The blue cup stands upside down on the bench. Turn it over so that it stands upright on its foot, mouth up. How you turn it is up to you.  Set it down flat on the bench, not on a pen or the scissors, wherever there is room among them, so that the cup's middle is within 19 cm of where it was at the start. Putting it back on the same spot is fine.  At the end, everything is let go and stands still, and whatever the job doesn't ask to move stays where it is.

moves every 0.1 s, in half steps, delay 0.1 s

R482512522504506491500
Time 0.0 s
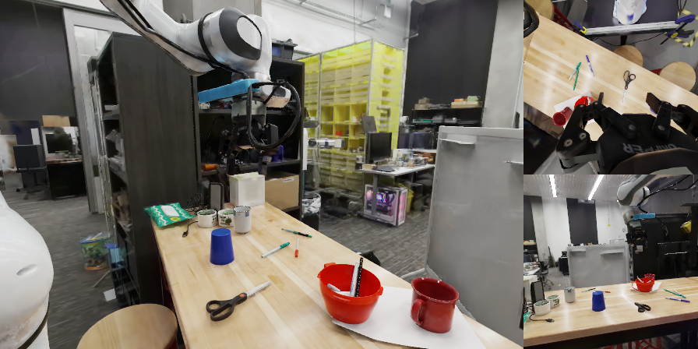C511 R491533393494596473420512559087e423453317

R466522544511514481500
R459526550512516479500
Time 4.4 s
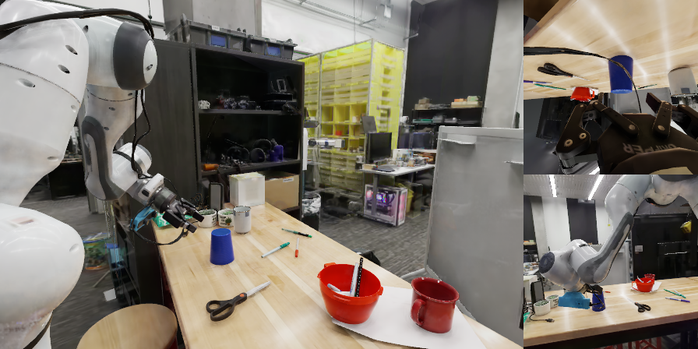C511 R453584454581559496504501600087e429471366

R507492507
R504496505
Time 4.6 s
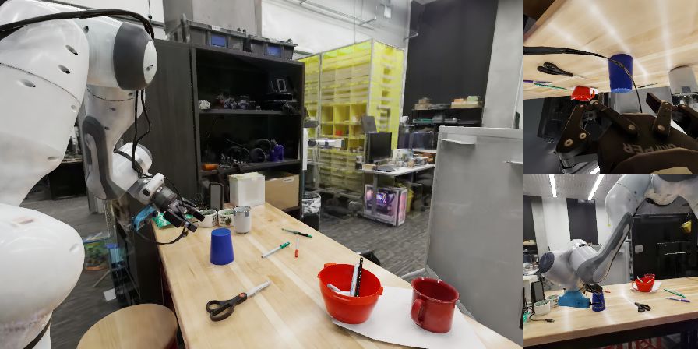C511 R453583454581559496505500600087e429471367

R502500504
hold
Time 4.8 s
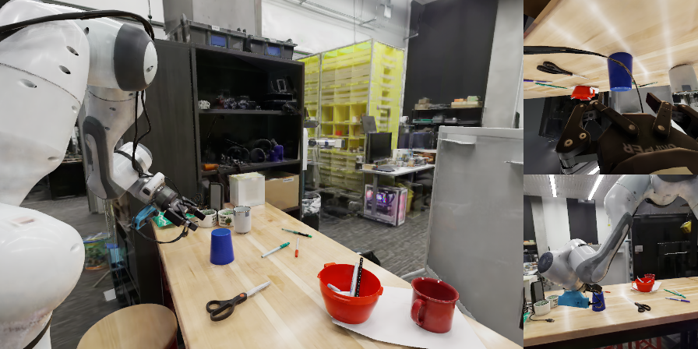C511 R453583455581558495505500600087e429472367

hold
hold
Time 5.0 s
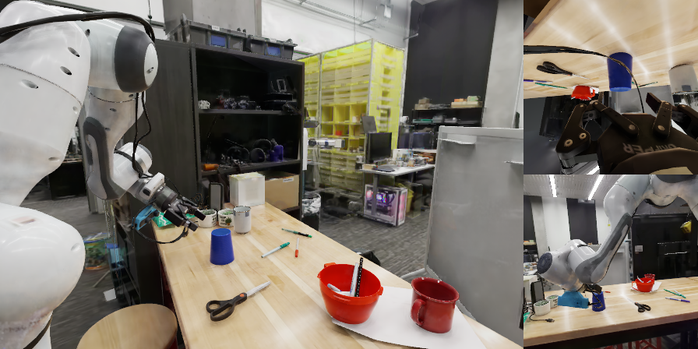C511 R453583455582558495506500600087e429472368

hold
hold
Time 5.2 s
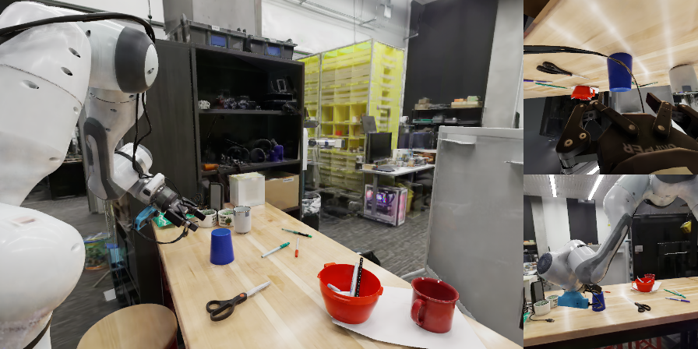C511 R454583455582557495506500600087e429472368

hold
R508522496
R519544494
R537560492
R551570490
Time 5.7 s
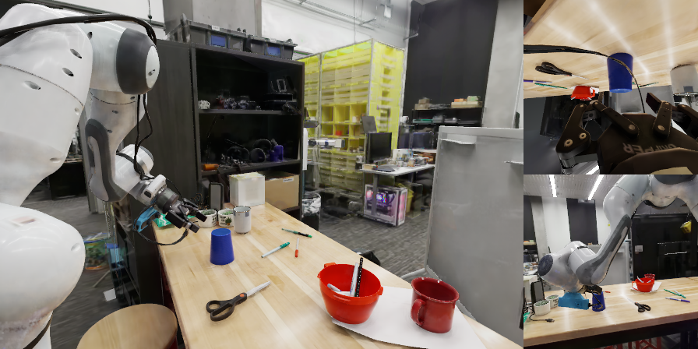C511 R455585455582557495506501600087e429473369

R562572493
R566568493
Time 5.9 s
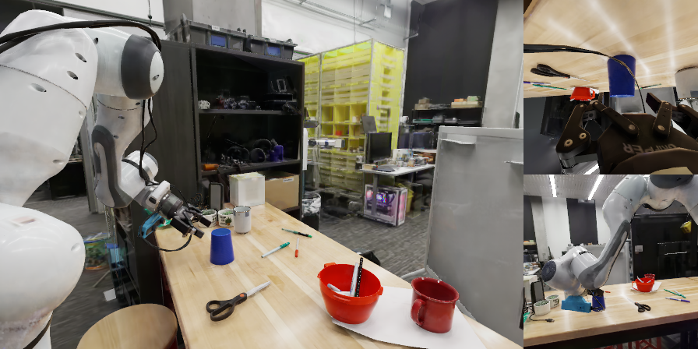C511 R460591454583556494506501600087e431475371

R559556493
R549546493501498506500
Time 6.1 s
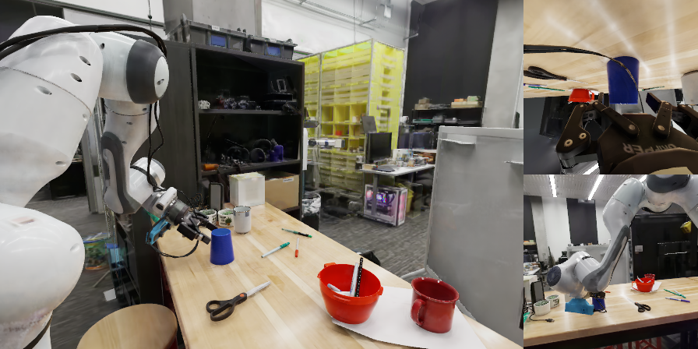C511 R466595454583555494507501600087e433477373

R532534493503496507500
R518526496504496505500
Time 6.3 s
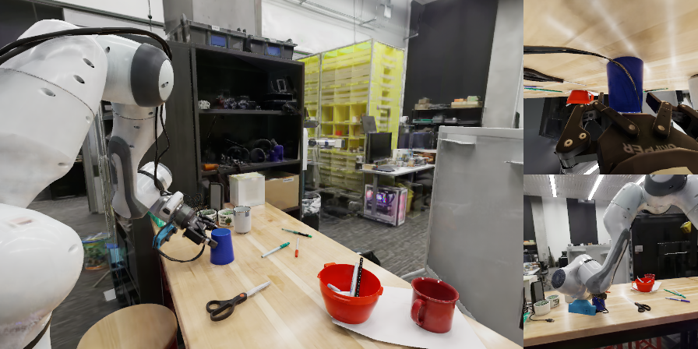C511 R469598454583555494507501600087e434478373

R508518496504496505500
R504514495501498506500
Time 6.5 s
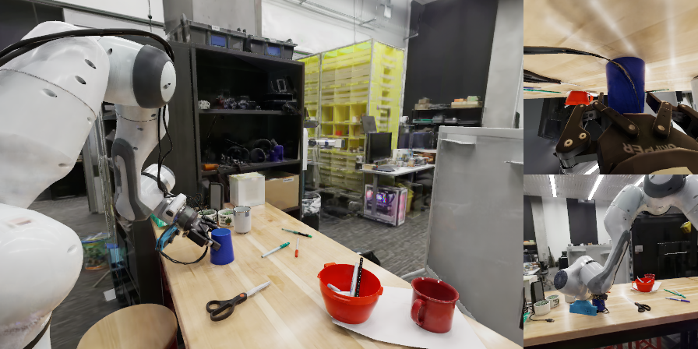C511 R471599454583555495506501600087e435479374

R502512494501498506460
R502510494501498506460
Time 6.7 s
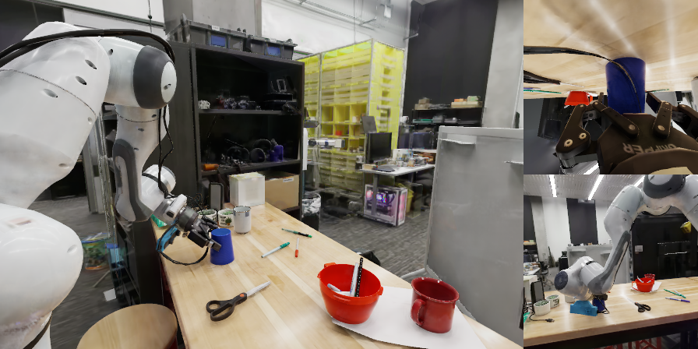C511 R471599454583555495506501600086e435479374

R499510494501498506460
R499510494501498506460
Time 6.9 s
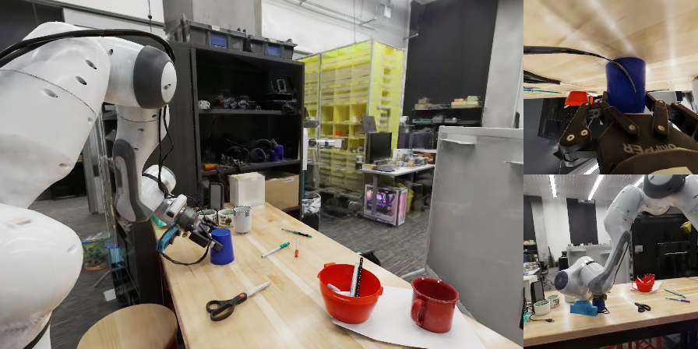C511 R471599454583555494506501600073e435479374

R499510494501498506460
R499510494501498506460
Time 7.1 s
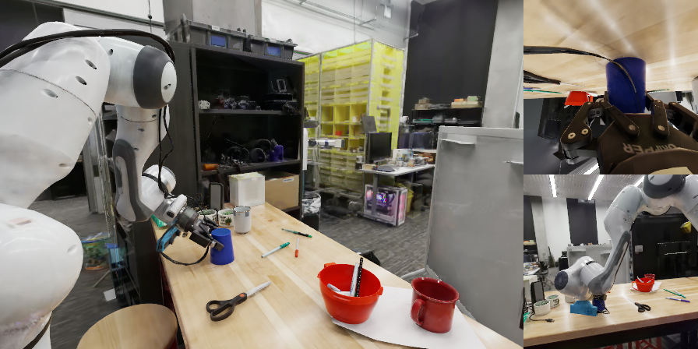C511 R471599454583555495506501600071e435479374

R499510494501498506460
R497510493501498506490
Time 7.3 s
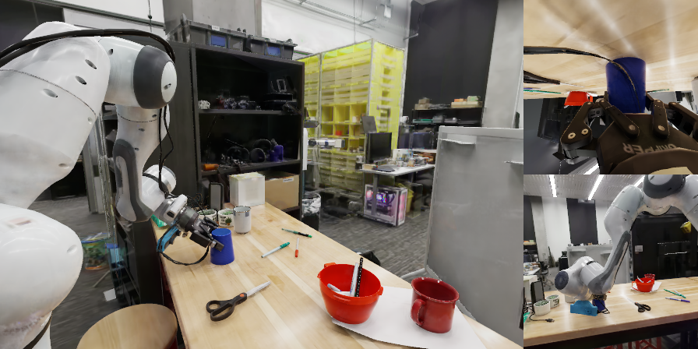C511 R471599454583555495506500600071e435479373

R497510493
R496510495
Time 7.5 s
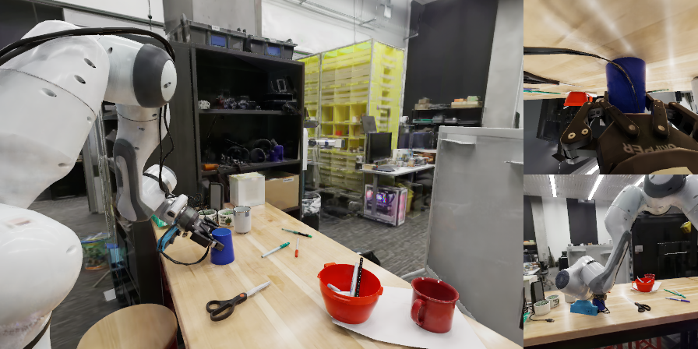C511 R471599454583556495505500600071e435478373

R496510495
R496494495498498503490
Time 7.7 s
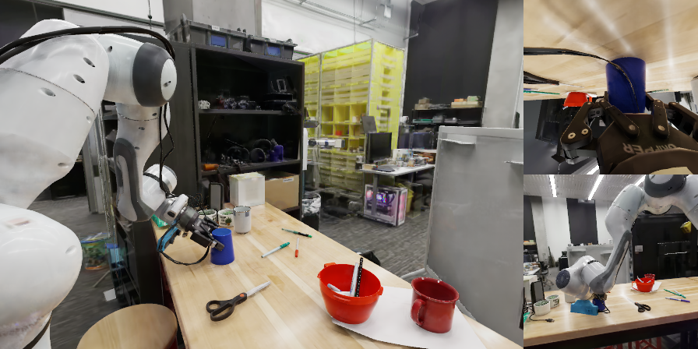C511 R471599454583556496505500600071e435478373

R496478495493496503490
R496452495481484506490
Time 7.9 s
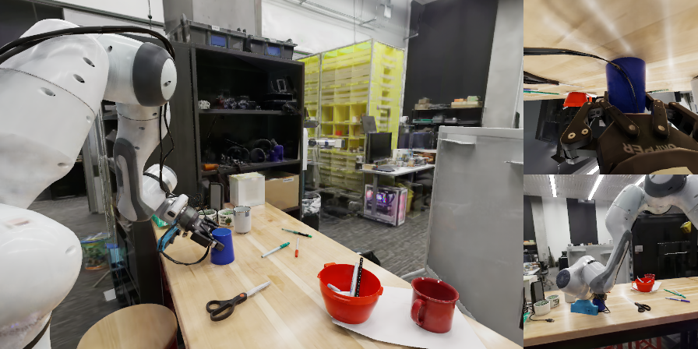C511 R471599454582557496505500600071e436478373

R496428495469474505490
R496430495438448507490
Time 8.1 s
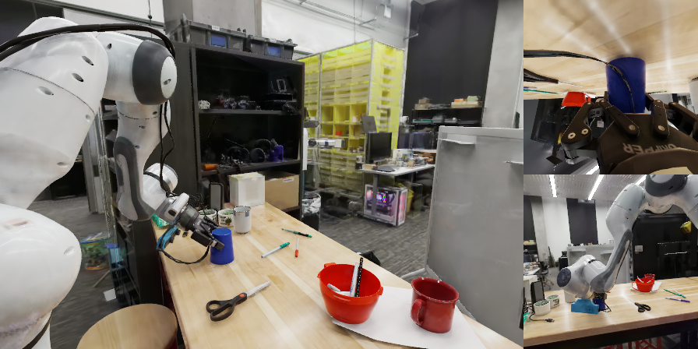C511 R471597454581558498499506600071e436476371

R497438493413424509490
R497454490399412511490
